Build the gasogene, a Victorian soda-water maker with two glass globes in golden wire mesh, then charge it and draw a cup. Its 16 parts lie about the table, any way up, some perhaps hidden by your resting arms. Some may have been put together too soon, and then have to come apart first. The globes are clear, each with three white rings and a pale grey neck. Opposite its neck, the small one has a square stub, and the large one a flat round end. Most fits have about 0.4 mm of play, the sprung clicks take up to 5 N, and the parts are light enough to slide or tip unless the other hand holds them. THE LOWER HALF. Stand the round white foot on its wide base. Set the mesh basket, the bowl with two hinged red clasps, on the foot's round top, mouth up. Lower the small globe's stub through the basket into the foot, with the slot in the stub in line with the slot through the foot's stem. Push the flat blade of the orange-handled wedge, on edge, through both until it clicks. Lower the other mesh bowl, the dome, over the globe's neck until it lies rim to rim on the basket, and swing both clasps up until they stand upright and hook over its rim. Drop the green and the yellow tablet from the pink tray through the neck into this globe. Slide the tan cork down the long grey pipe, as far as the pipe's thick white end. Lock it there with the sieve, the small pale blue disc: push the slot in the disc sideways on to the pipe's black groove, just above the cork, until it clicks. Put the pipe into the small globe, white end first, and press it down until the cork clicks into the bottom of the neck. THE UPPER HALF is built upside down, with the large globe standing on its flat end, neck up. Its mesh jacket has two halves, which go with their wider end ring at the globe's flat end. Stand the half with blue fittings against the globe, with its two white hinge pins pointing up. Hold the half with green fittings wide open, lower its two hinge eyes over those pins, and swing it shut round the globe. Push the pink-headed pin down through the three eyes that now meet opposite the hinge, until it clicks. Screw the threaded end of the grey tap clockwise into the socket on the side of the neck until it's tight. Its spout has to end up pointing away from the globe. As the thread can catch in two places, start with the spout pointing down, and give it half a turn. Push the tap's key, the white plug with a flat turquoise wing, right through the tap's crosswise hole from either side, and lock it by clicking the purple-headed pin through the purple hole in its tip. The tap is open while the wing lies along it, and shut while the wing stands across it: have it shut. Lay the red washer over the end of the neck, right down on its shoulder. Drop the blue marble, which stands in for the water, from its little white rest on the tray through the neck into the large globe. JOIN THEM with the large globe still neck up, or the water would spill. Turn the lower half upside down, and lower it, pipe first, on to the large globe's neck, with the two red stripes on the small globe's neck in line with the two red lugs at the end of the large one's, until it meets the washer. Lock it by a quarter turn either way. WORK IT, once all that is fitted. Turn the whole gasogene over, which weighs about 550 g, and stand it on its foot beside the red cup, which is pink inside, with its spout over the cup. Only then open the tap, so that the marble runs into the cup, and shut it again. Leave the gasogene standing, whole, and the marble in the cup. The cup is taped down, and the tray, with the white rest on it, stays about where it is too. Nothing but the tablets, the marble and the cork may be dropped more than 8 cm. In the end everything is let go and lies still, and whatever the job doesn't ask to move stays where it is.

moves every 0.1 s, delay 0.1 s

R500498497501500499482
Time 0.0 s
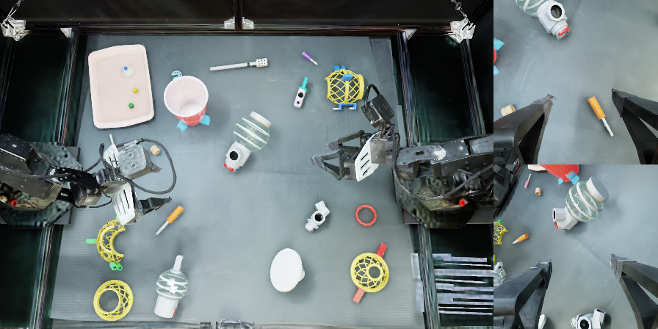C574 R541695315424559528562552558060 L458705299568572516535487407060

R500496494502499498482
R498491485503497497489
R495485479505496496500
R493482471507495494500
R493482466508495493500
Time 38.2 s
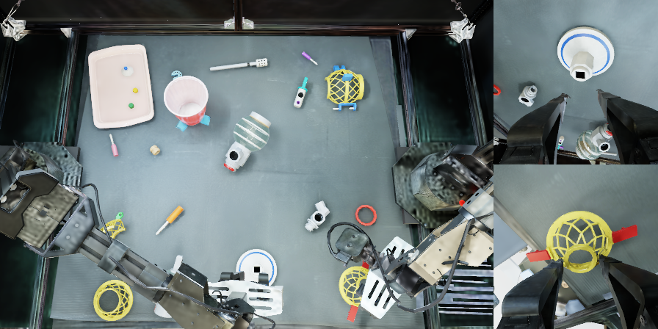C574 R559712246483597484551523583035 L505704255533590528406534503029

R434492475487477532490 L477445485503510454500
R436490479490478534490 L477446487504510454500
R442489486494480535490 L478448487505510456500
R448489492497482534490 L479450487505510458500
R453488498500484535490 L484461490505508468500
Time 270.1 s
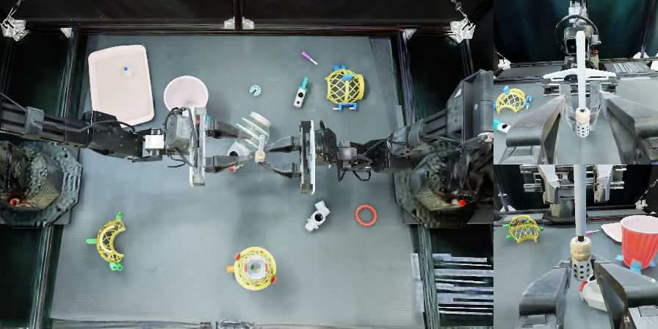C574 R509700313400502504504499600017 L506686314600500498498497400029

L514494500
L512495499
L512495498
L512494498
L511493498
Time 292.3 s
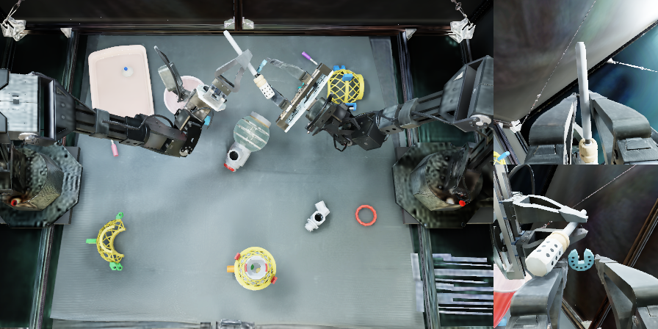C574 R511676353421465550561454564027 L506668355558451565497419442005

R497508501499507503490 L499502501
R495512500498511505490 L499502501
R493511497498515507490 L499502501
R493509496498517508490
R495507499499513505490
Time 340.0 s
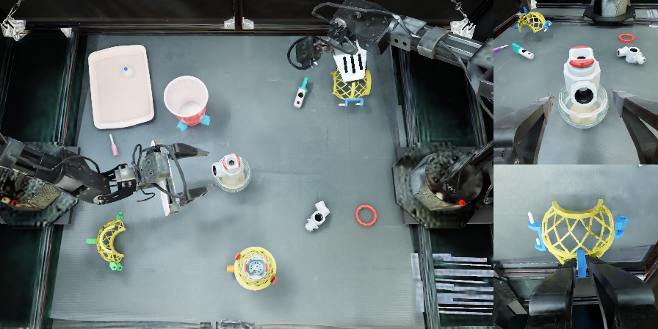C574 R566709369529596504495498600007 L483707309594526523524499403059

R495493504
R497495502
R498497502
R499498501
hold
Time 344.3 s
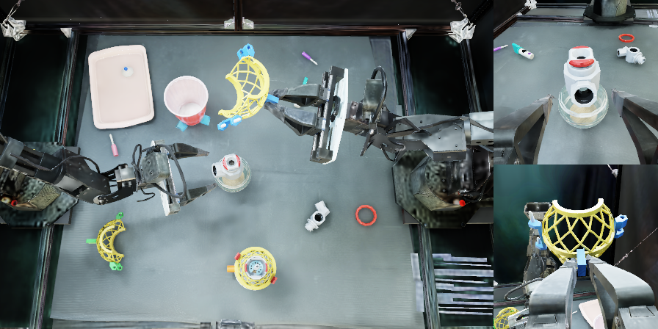C574 R511644317405474518519497598008 L483707309594526523524499403059

R507563485495497492493
R506564487495497490493
R506563489495497489493
R507564489496497488493
R508564490496498488493
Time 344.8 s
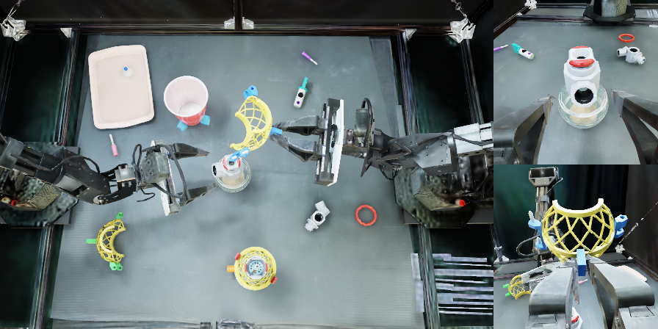C574 R514666313402486516516501599008 L483707309594526523524499403059

R509562490497498487493
R510563491498498486493
R511563493498498486493
R512563493498498485493
R513562492499499485493
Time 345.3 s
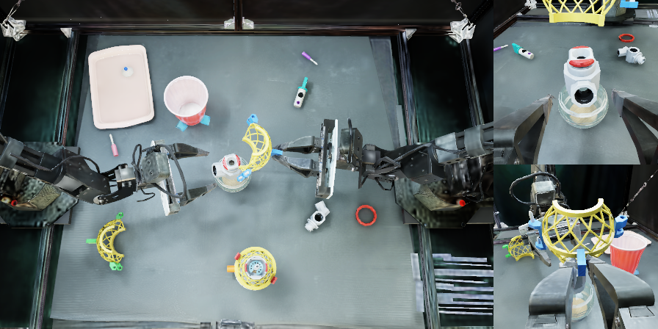C574 R516686311401501515515501599008 L483707309594526523524499403059

R514562492499499485493
R511543493499498489493
R509525496499499493493
R510532496499499492493
R513548495499499488493
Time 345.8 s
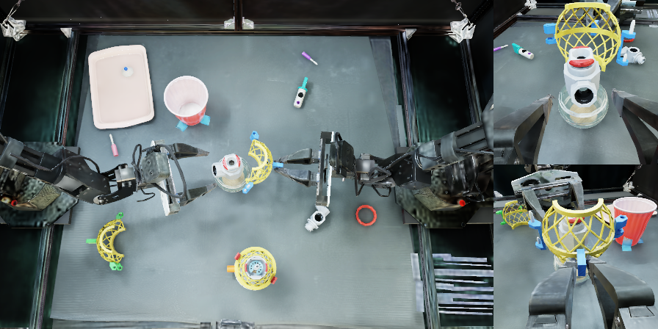C574 R518702309402514514514499599008 L483707309594526523524499403059

R513553494499499488493
R512552495499499489493
R504540496499499493493
R496529498499499495493
R491516498
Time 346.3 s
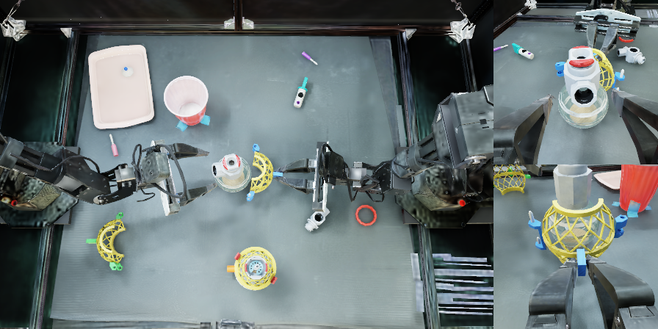C574 R519720308404526514514497599008 L483707309594526523524499403059

R492511499
R497508500
R502507500
R504507500
R504506499
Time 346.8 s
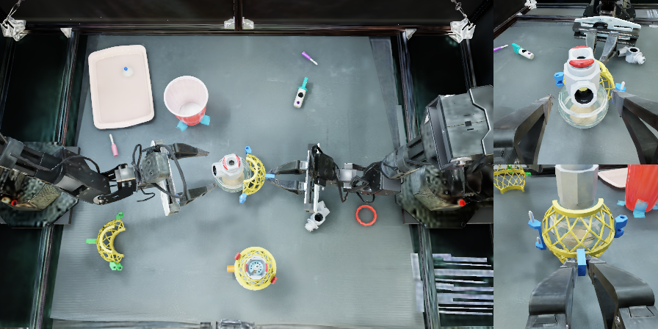C574 R515720308404526513513498599008 L483707309594526523524499403059

R505506500
R505506499
R504506499
R504504500
R503502500
R503502500
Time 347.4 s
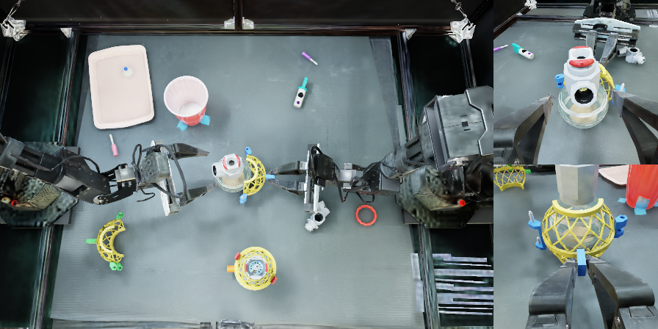C574 R516721308405527513513498599008 L483707309594526523524499403059

R502501500
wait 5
R500501500
hold
R499501501
R497500501
R496501501
R496501501
R494500501
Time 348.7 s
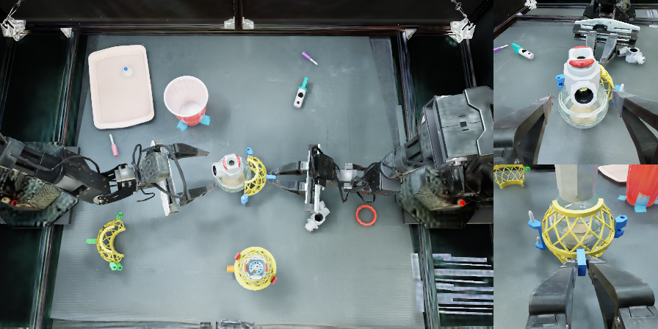C574 R516722308405528513513498599008 L483707309594526523524499403059

R493500501
R494500501
R496500501
R496499501
R496499501
R496500501
R497500501
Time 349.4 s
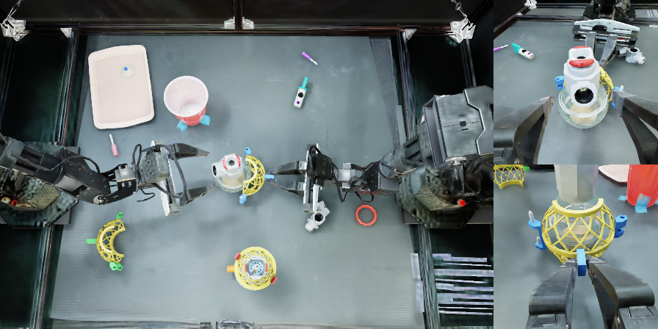C574 R515722308405528513513498599008 L483707309594526523524499403059

R498499500
hold
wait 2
R497500500
R495500500
R493499501500499501493
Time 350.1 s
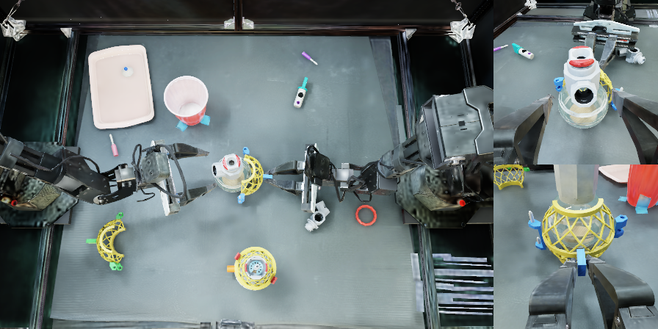C574 R514722308405528513513499599007 L483707309594526523524499403059

R492499501
R493499501
R495500499
R497499498
R497499498
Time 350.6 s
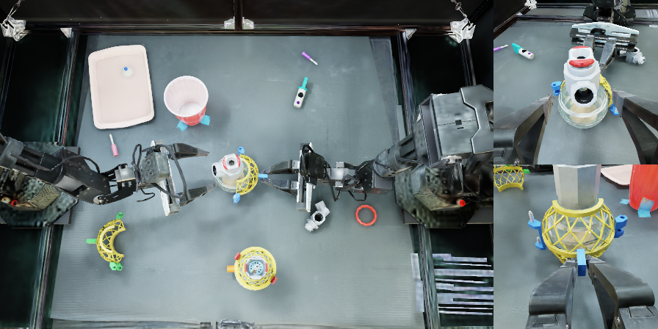C574 R511722309405527512512499599007 L483707309594526523524499403059

R498499500
R499499500
R499499502
R499499503
R498499502
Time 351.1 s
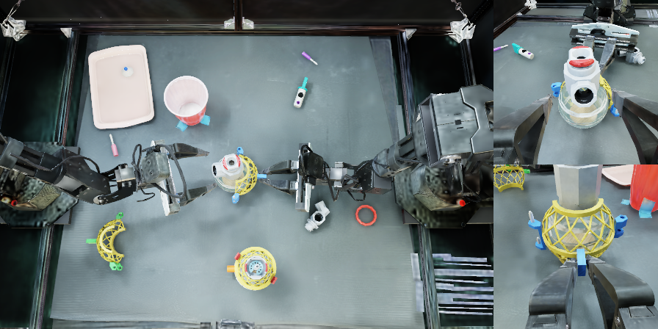C574 R511722309405527512512499599007 L483707309594526523524499403059

R498499501
R498499499
R498499498
R496499499
R494499499
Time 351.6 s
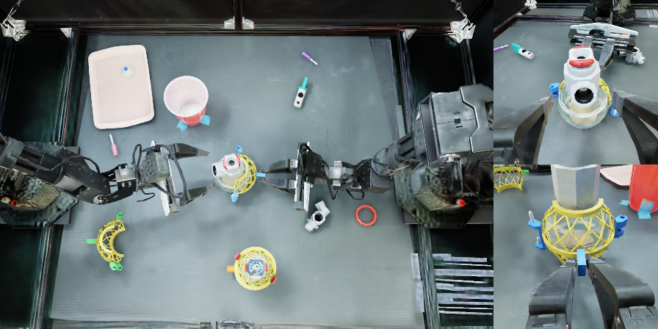C574 R510722309405527512512499599007 L483707309594526523524499403059

R494499499
R494499500
R496499500
R498499499
hold
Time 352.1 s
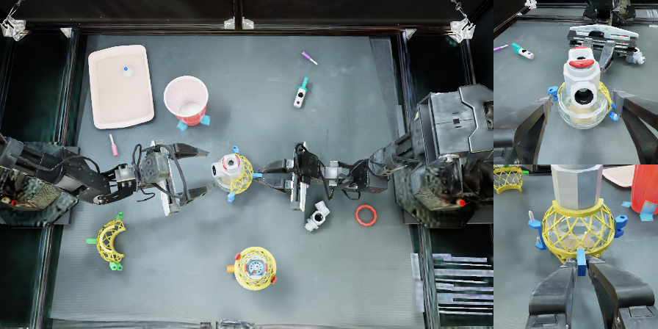C574 R508722309405528512512499599007 L483707309594526523524499403059

hold
hold
R499500499
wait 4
L496499498
L492498496
L487494485496504500500
L484491475494507500500
L486490462490511501468
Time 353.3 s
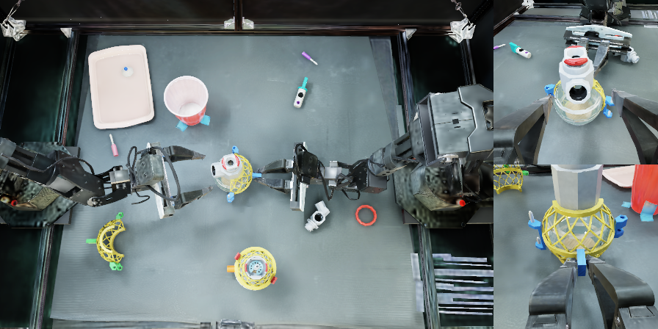C574 R508722309405527512512499599007 L481706305594527520522497402059

L490490453487514501468
L490491448486516503480
L489492447486517504500
L485493447487517505500
L483493448488517506500
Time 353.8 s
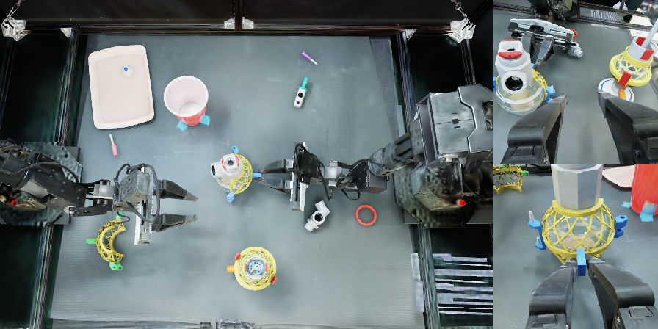C574 R508722309405527512512499599007 L476702284595531493501477403028

L479494449489517507500
L477494450490517508500
L473495451491517509500
L470496453492517510500
L467497456494516511500
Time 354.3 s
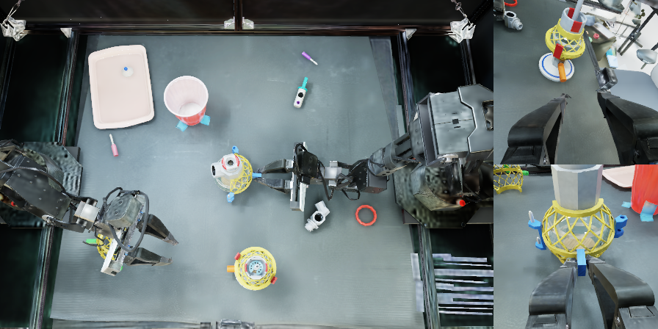C574 R508722309405527512512499599007 L463701260583540461480457412028

L464499459496516512500
L425511456500524525500
L439510471502518520500
L465505485502511511500
L494502498501502503500
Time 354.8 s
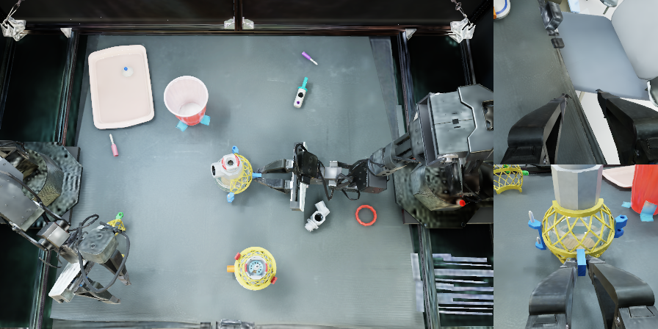C574 R508722309405527512512499599007 L441703245559556442470448420028

hold
L502500500
L503500500
L503500500
L503499500
L503499500
L502500500
L502500500
hold
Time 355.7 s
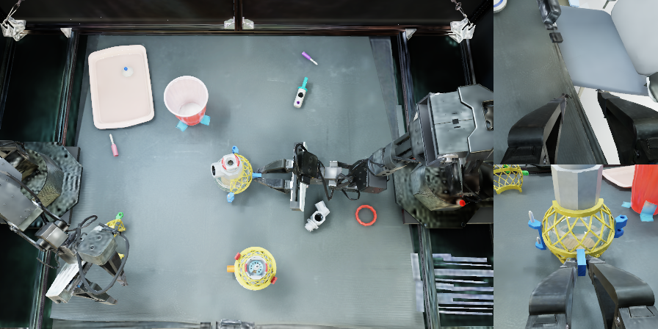C574 R508722309405527512512499599007 L441703245558557442470448420028

hold
hold
L477504493502505507500
L460509494506506512500
L462508497508505510500
L432516497516511516500
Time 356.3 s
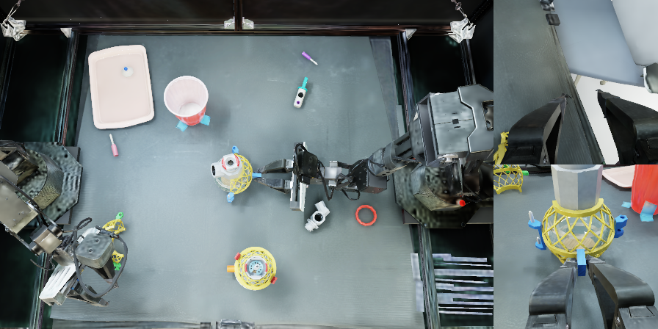C574 R508722309405527512512499599007 L432705243549565442477446419028

L432518511521510514500
L441518523523506511500
L466514536522499504500
L477512541521496501500
L486509540518495497500
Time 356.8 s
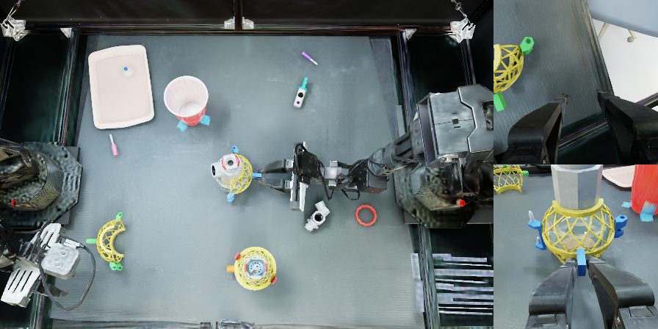C574 R508722309405527512512499599007 L411711251534586461481465408028

L492509539517494496500
L497508537515494494500
L500507536514494493500
L503505534513494492500
L505504533512494491500
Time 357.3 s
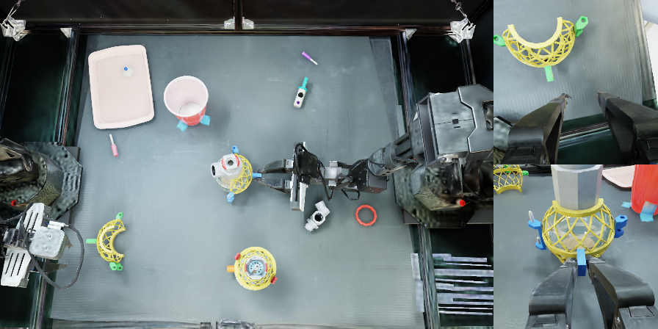C574 R508722309405527512512499599007 L408712265542589483491485402028

L504503527510496493500
L503503521508497495500
L502504514505499497500
L501504510504500498500
L500504507503500499500
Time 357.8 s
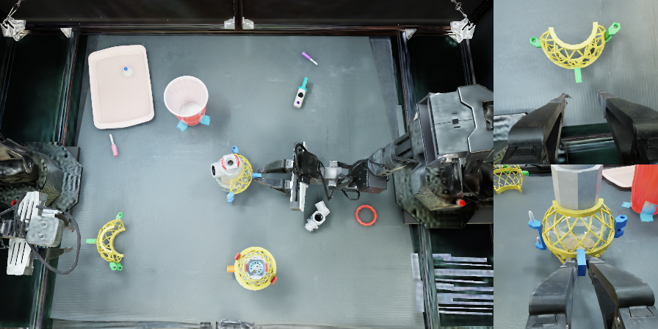C574 R508722309405527512512499599007 L410712273550587493496494400028

L499504506503501499500
L499504506503501499500
L499504506503501499500
L500504505
L500502503
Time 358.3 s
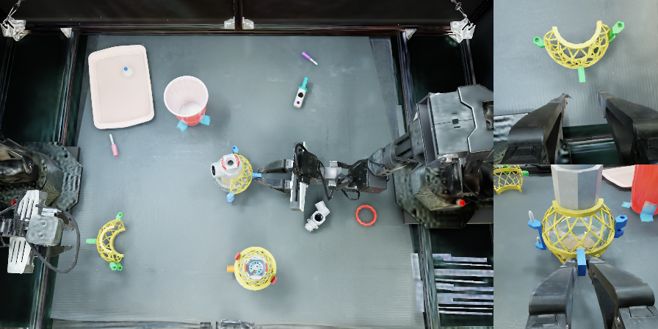C574 R508722309405527512512499599007 L409712274550586495496496400028

hold
hold
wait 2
L500505497500496500500
L501509494500492501500
L501507495501494501500
